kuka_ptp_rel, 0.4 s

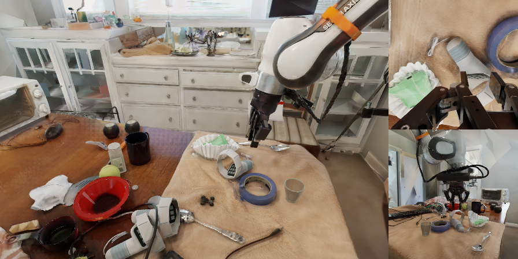R joints 18 6 -24 -138 14 150 -47, 522 -41 131, 12 7 -99, -51 86 0, 34. Camera 384 532 507, 45 -73 -51, -85 -52 -1

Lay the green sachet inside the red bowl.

PTP_REL {A1 -3.04, A2 5.33, A3 0.98, A4 8.67, A5 4.91, A6 -3.69, A7 -9.03}
GRIP(34.7)
